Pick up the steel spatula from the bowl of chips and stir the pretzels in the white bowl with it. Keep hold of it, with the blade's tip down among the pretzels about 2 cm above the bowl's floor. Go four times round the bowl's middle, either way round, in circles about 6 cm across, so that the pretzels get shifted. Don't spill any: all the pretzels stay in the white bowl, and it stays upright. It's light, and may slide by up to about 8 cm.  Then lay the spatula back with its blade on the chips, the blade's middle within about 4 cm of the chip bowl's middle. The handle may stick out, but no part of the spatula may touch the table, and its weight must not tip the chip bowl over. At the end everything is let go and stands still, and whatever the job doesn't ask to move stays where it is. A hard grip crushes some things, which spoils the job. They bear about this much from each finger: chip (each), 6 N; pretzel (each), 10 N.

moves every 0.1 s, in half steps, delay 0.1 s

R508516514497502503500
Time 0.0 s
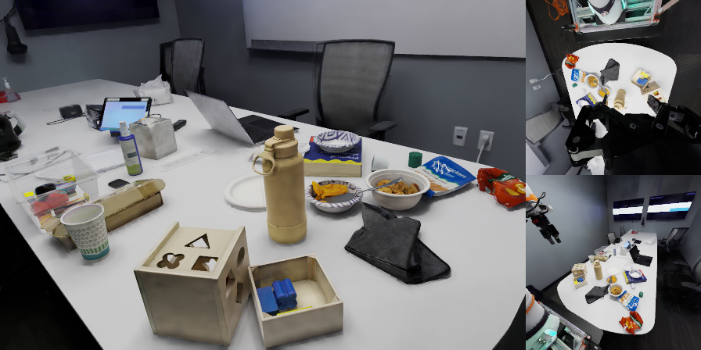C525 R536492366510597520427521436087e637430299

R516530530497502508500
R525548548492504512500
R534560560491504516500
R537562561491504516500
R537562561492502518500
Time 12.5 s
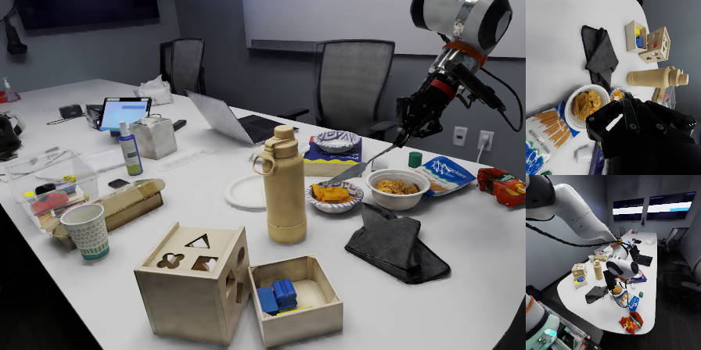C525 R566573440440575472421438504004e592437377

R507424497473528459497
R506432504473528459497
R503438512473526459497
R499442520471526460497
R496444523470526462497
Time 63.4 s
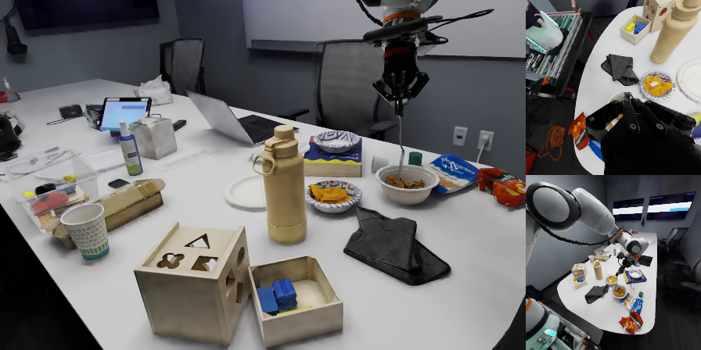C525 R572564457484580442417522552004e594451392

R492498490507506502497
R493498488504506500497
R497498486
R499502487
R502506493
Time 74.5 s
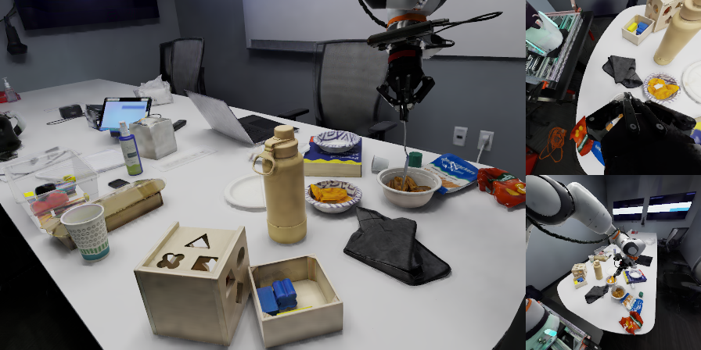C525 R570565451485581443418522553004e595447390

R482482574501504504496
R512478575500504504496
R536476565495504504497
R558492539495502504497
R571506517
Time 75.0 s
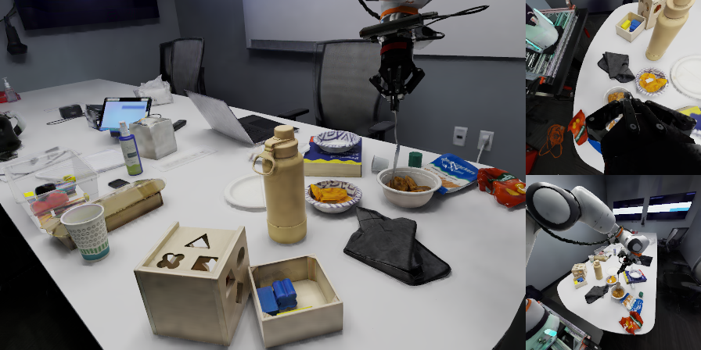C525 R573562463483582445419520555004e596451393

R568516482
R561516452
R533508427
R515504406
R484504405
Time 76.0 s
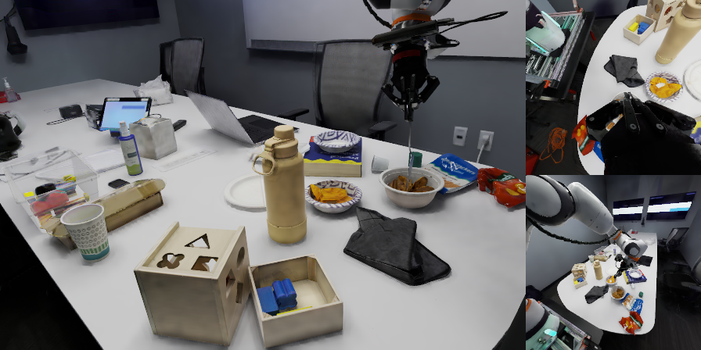C525 R574566451484580442418522553004e597447390

R458490553504504505496
R480482575504504505497
R511480573
R536476565497504503496
R558490537495502504497
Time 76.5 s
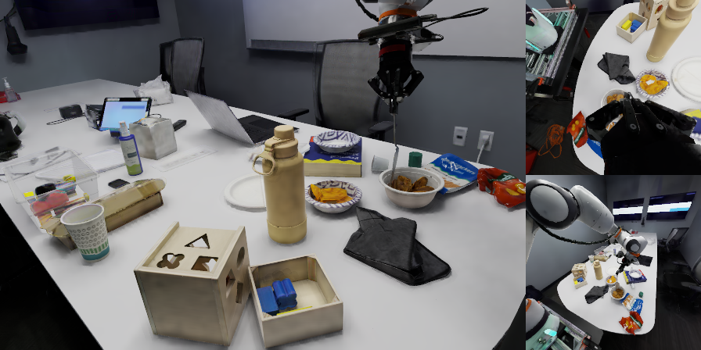C525 R570562461484582445419520554004e596450392

R571506517
R568516482
R561516452
R533510427
R515506406
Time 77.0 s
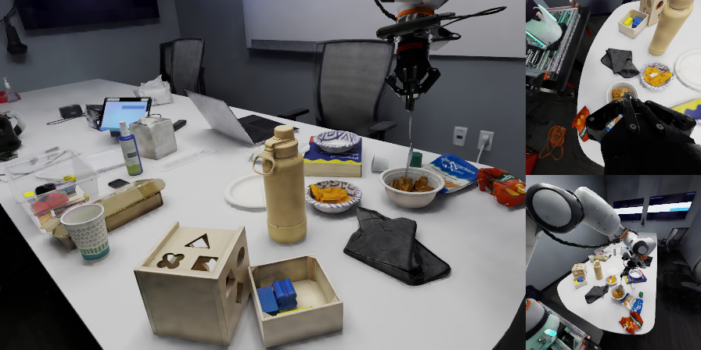C525 R581563462481581444419520556004e599452394

R486508400
R461506408
R440502435504496500496
R424500461505498502496
R426498497
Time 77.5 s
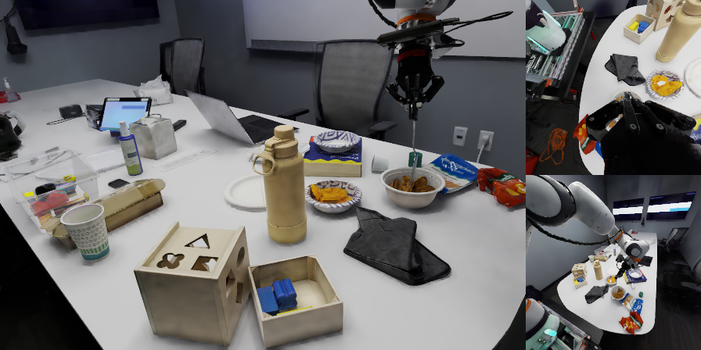C525 R575566451484580442418522553004e598447390

R432498525505502502496
R458488553503504503496
R480482575503504503496
R511478573
R536476563498504505496
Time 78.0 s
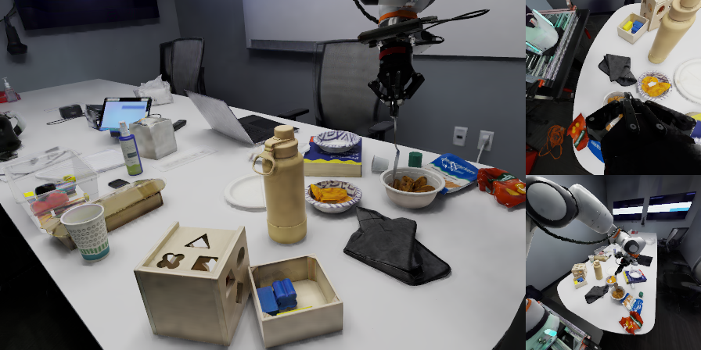C525 R569563459484582445418520554004e596449392

R536484542495502504496
R542496520
R542506503
R540512493
R532510489
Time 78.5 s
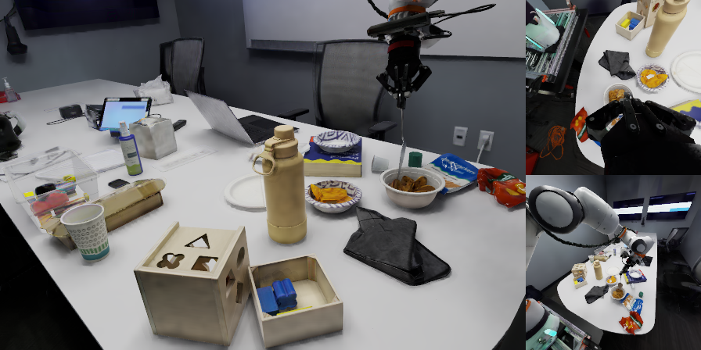C525 R577563464482581445420520556004e598453395

R525506482
R519502473
R515502468
R516502464
R518502458
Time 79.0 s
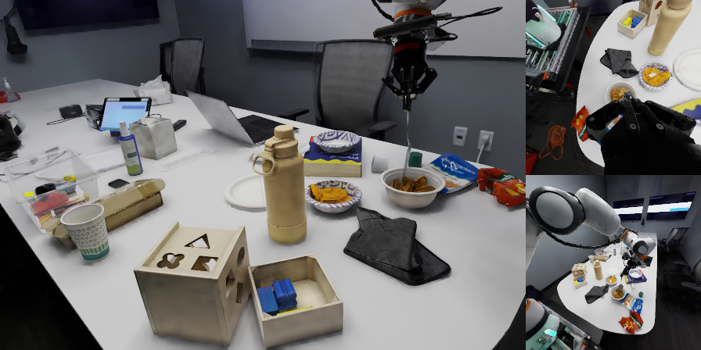C525 R579564464482581444420520556004e599453396

R518504454
R520504453
R518504458
R514504464
R511504472
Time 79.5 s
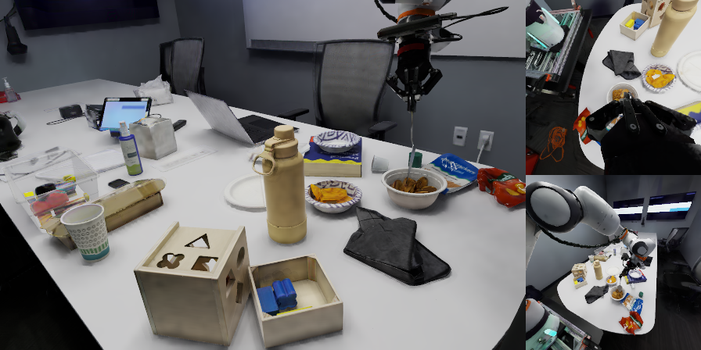C525 R581564461482580443419521555004e600452395

R509504475
R508504477
R507504480
R507504480
R506504483
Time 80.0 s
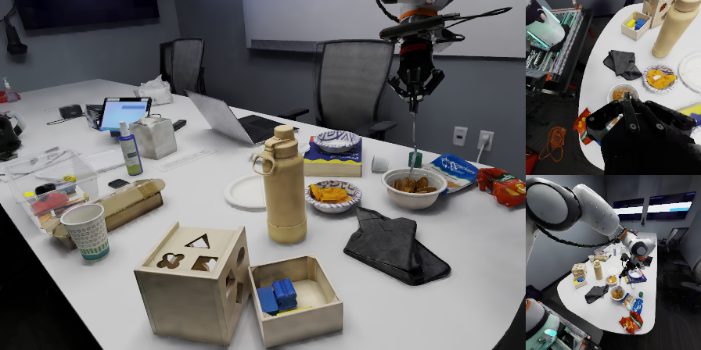C525 R581564459482581444419520555004e600450393

R503504486
R501502491
hold
hold
R500500504
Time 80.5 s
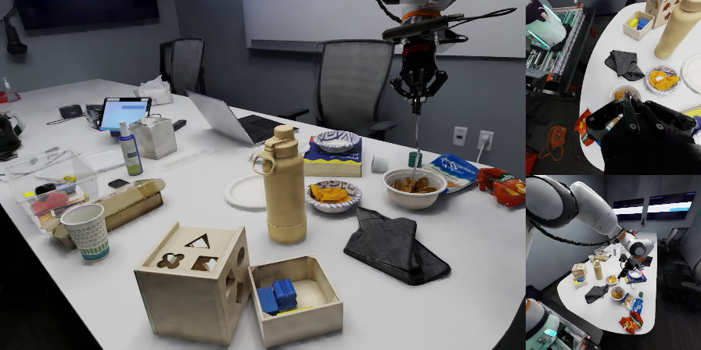C525 R582564457483581443418520554004e599449392

R500500504
R500500504
R500500504
R500500504
R500500504
R500500504
R500500504
R500500504
R500500504
R500500504
R500500504
R500500504
R500500504
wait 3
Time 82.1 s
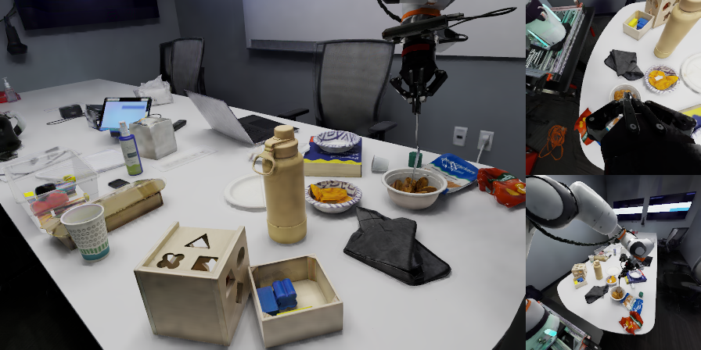C525 R582564458483581444418520554004e600449392

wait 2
R498492501
R499482503
R520480503
R542482503
R548490475
R544498448496500501496
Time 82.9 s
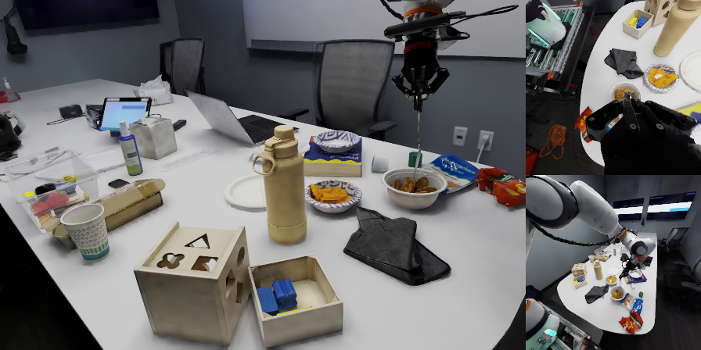C525 R585563459482581445419520555004e600449392

R515502423
R489500407
R456494416
R433490428
R419494457
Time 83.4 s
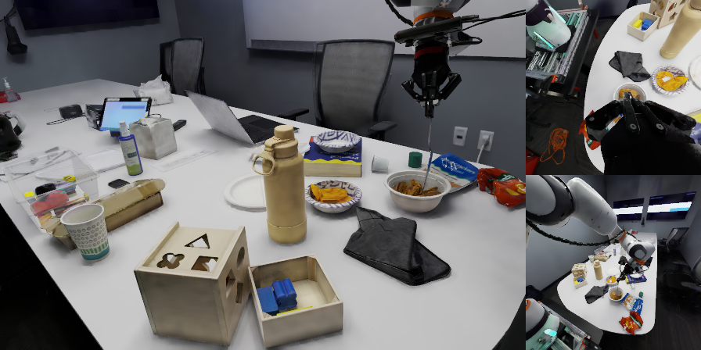C525 R586565451482579442418521554004e601446390

R414498484
R431500521
R447502547503506501496
R480496568501506502496
R504490576499506503496
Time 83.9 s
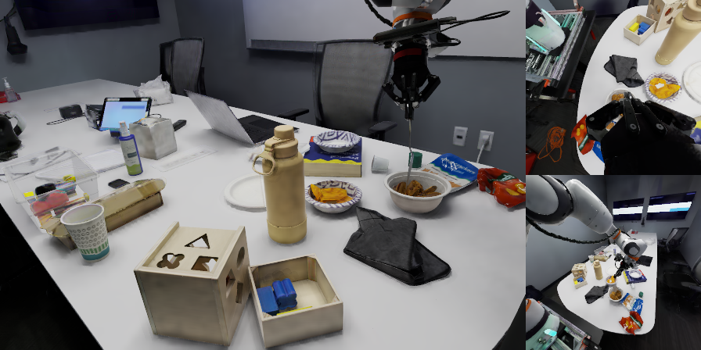C525 R575565453484581444417520553004e598447390

R532478560497506503496
R552470546497506503496
R566474515496504501496
R570480486
R554492453
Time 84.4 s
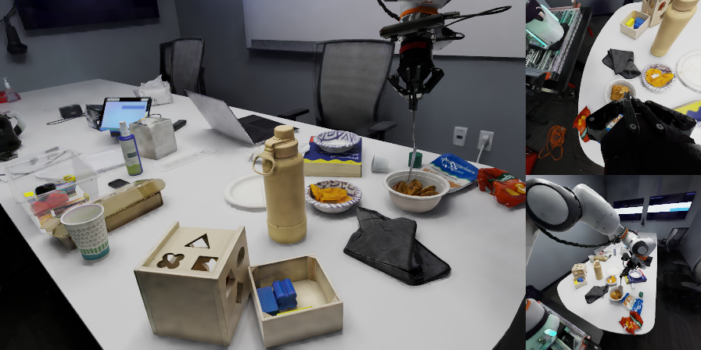C525 R585563462481581444419520556004e600451394

R538500427
R506500407
R482496400
R455492412
R432490426
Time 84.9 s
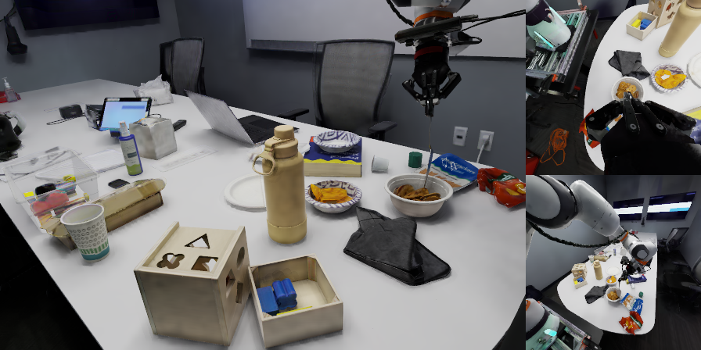C525 R587565452481579441419521554004e601448391

R421492458
R417496485
R421498501
R426500510503506501497
R446500510503506501497
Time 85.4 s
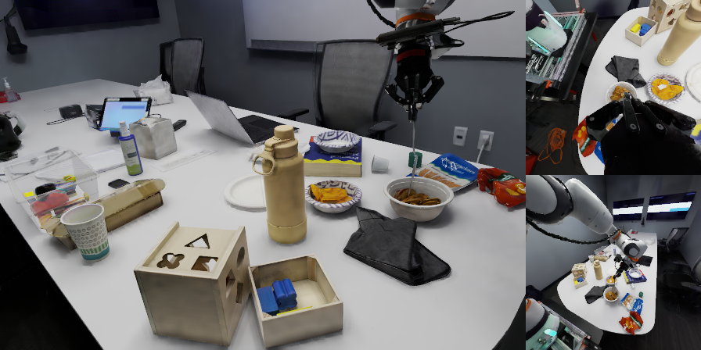C525 R574565449484580442417521552004e598445389

R451502513503506501497
R452502510501506502496
R451502511501506502497
R450502509
R459500505
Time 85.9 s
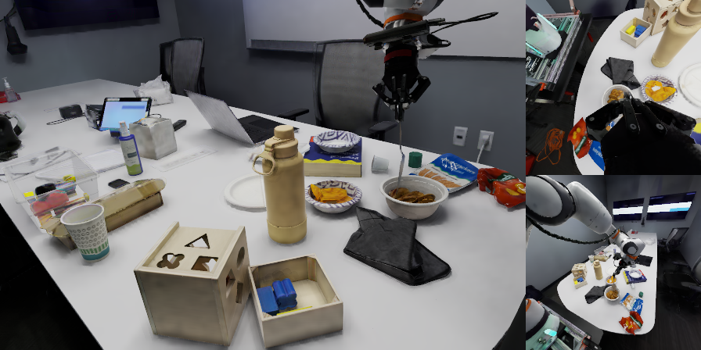C525 R569565451483580442418521553004e596447389

R463500504
R466500501
R464500501
R461500500
R461500500
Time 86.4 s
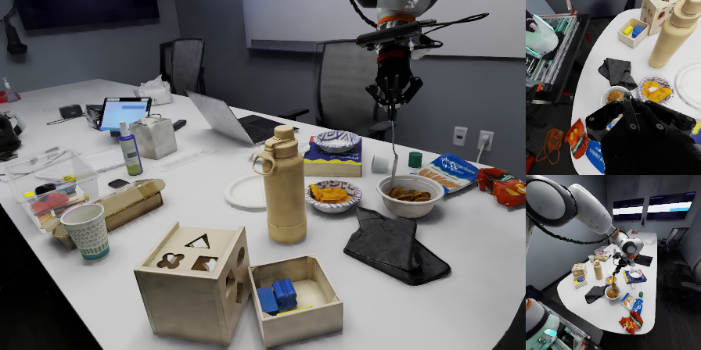C525 R566565451483580443418521553004e595448390

R468498500
R474498499
R480498497
R483496496
R483496496
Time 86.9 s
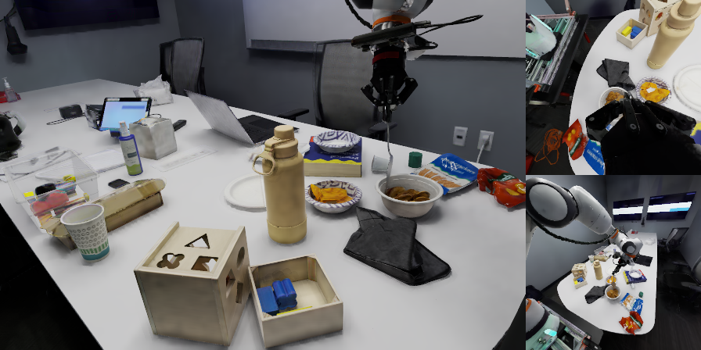C525 R563566452483580443418520553004e594448390

R486496497
R490496497
R495496498
hold
hold
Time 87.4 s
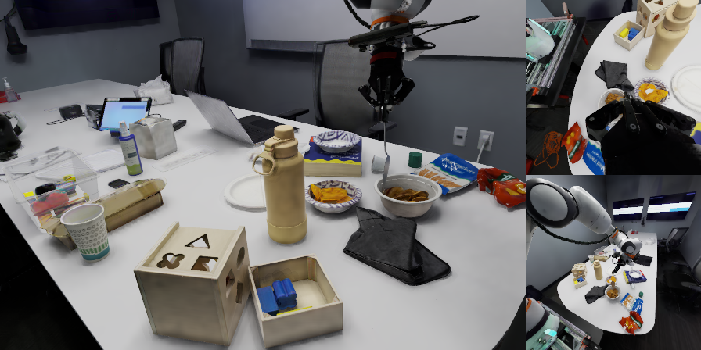C525 R561566451482580443419521554004e595447389

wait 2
R514472492504498505497
R526444485506496509496
R541418473510494515497
R553398460513490521497
R554412446518486529497
R548434436523482536497
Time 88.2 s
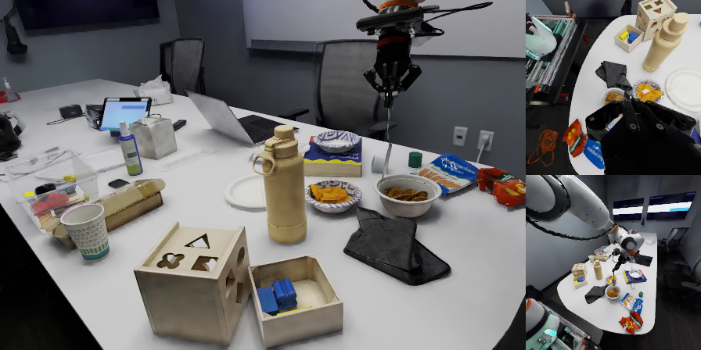C525 R564556452478581446416513553004e597442385

R536470434527480541497
R527500438529480542497
R520524443532478543497
R514538449532478543497
R510548455534478543497
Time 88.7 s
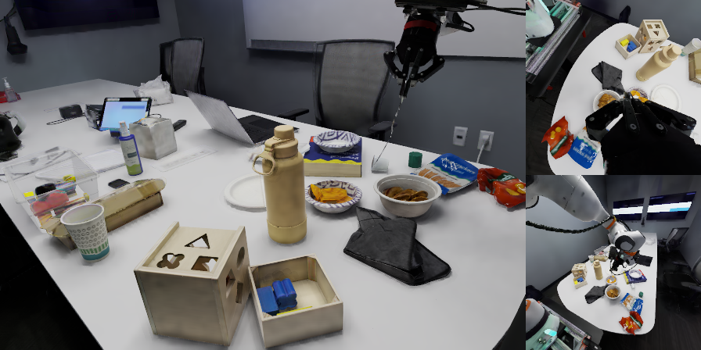C525 R569552444461581457412480542004e604432373

R508554460534478543497
R504558466534478543497
R502562471533478541497
R500570478533478541497
R497578486533478541497
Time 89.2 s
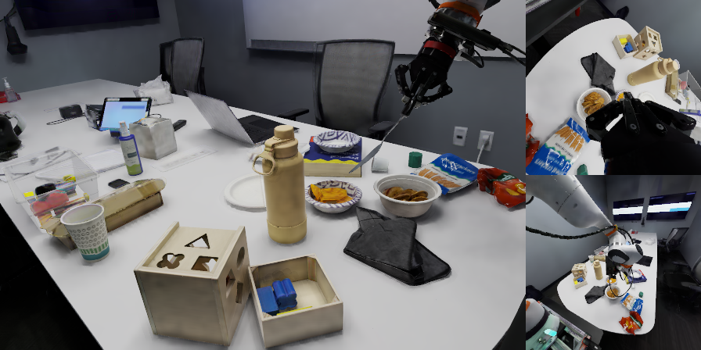C525 R568561440444575466417450526004e607432373

R495592493533478541497
R493604498533478541497
R491612504532480537496
R490616506531480535497
R493586509522484524497
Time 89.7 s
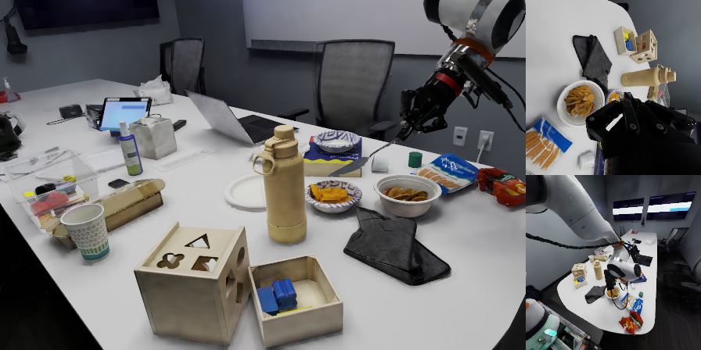C525 R566576438429565472432427506004e609438382

R495580515519486521497
R494576517518488519497
R496574517515490516497
R500576511511492513497
R503560507508494510497
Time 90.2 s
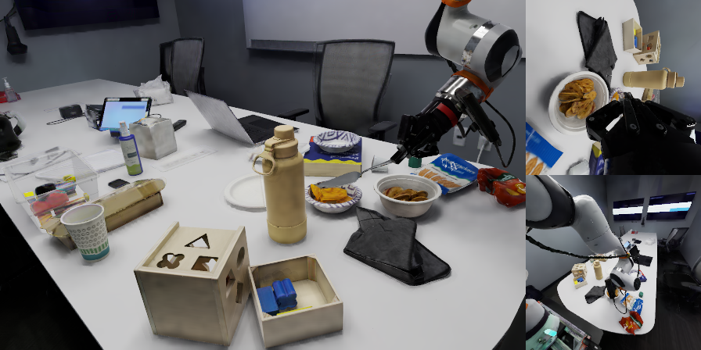C525 R565587440424560473439421496004e610447392

R505554507507494508497
R505546507507496506497
R504542505507496506497
R503536503506496504496
R503534503506496504497
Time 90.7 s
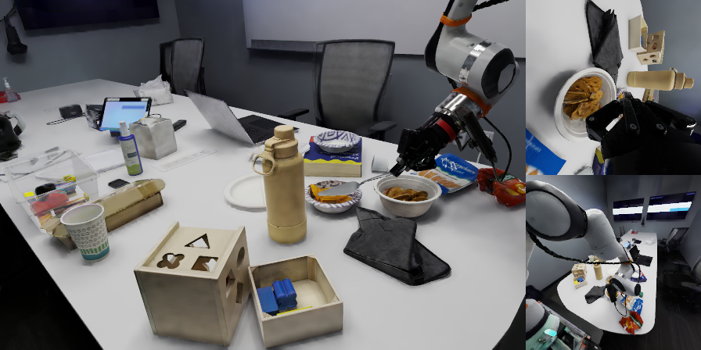C525 R565596441423558473442419494004e612454397

R505532502506496504497
R505532502506496504497
R504532500506498504497
R504534500506498504497
R504528500506498504497
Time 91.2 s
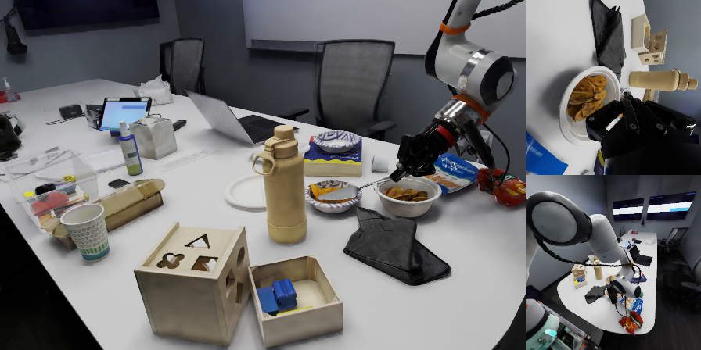C525 R565599441422557473443418493004e612457399

R504524500505498502497
R504518500
R504514500
R504514499
R504514499
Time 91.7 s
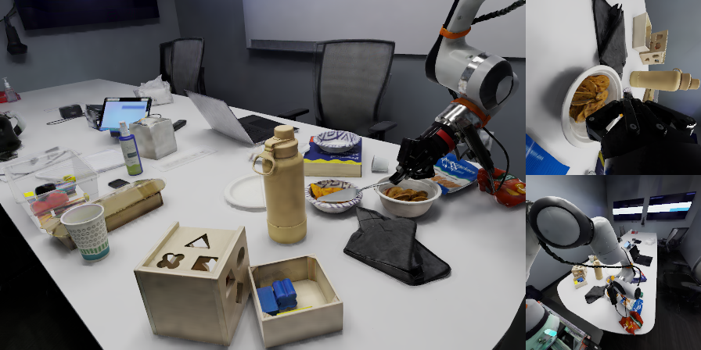C525 R565600441422556474444418492004e613458400

R506514498
R504512499
R502508499
hold
hold
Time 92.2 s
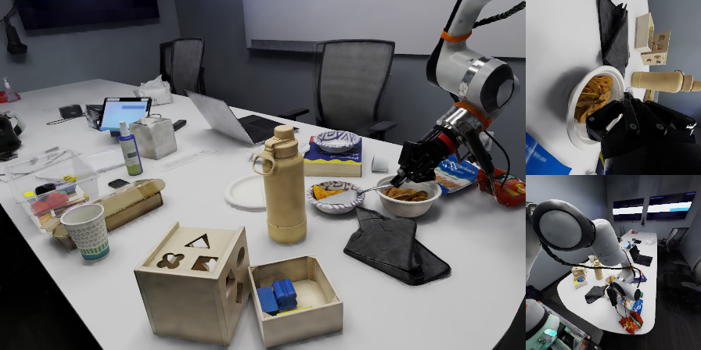C525 R566602441422556474444418490004e613459401

R501496502
hold
hold
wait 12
R499498498500498500524
R499498498500498500524
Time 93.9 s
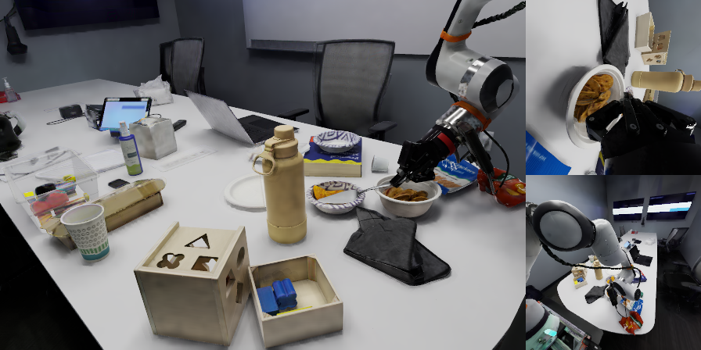C525 R566602441422557474444418490005e613459401

R500498496500498500523
R500500496498498501513
R500500496
R500500494
R500500494
